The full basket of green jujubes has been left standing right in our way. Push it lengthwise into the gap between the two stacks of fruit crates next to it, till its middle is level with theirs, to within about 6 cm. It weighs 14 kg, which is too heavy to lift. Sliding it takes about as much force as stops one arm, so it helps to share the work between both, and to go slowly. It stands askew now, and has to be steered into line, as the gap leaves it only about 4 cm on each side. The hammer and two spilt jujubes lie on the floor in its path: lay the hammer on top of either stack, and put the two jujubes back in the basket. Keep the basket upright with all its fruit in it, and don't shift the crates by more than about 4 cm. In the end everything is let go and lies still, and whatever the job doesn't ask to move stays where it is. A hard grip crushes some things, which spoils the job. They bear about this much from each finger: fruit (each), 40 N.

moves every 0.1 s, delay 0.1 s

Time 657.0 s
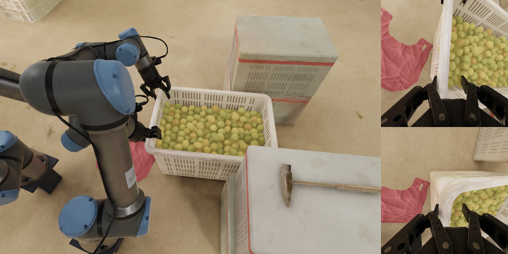C554 R466702430539588471592460500056 L461701375538587530592460500056

R504499499 L500503500
R504499499 L501502500
R504498499 L502499500
R504498500 L503498500
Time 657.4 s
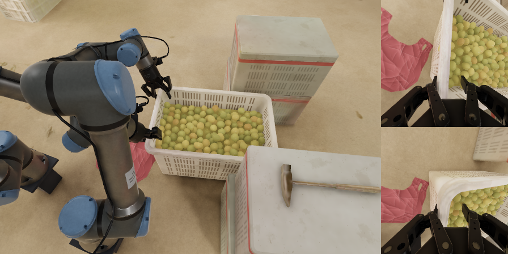C554 R467702429538588471592460500056 L461702375538587530592460500056

R504498500 L503497500
R505497499 L503497500
R506497499 L503496500
R506496499 L504496500
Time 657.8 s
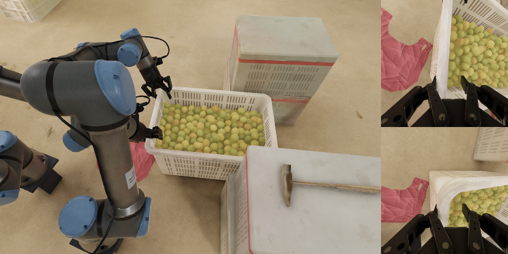C554 R467702429538588471592460500056 L462701375537588530592461500056

R507496499 L504495500
R507495499 L504495500
R507495499 L504494500
R507494499 L504494500
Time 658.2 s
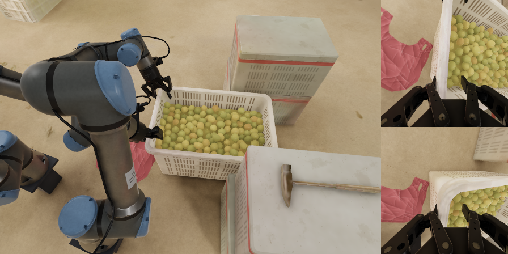C554 R467702429538588471592461500056 L462701375537588530592461500057

R508494499 L505493500
R508494499 L505493500
R508494499 L505493500
R508493499 L505492500
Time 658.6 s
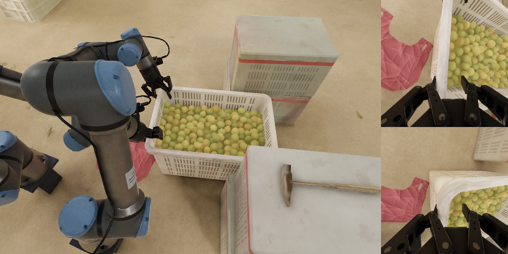C554 R468702429538588471592461500057 L462701375537588530592462500057

R508493499 L505493500
R508493499 L505492500
R508493499 L505493500
R508494499 L505493500
R508494499 L505493499
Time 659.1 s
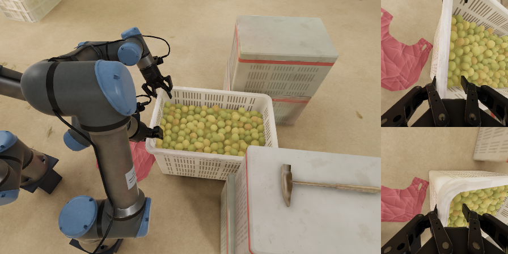C554 R468701429538588471592461500057 L463701375537588530592462500057

R508494499 L505493499
R508495499 L505494499
R508495499 L505494500
R508495499 L506494500
R508495499 L506494499
R509495499 L506494499
R508495499 L505494499
R508495499 L505494499
R508495499 L505495499
R508495499 L506495499
R508496499 L506495499
R508495499 L506495499
